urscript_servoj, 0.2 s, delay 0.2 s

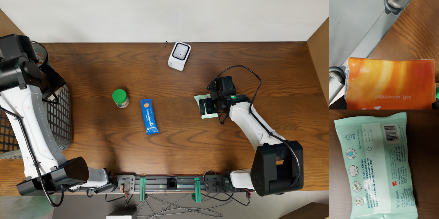R joints 8 90 55 -35 0 1, 334 -198 81, 35 5 -94, 15 -99 0, 97. L joints 20 92 113 -86 -10 -27, 305 397 324, 32 31 -90, 76 -65 5, 50. Camera 19 18 871, 35 0 -94, -1 -100 0
servoj([0.1402, 1.5701, 0.9585, -0.6031, -0.0081, 0.0210]) # right
rq_move(2) # right
servoj([0.3529, 1.6126, 1.9747, -1.5012, -0.1710, -0.4702]) # left
rq_move(123) # left

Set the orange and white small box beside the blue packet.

rq_move(0) # right
servoj([0.1788, 1.5144, 1.8299, -1.4816, -0.2243, -0.5691]) # left
rq_move(136) # left
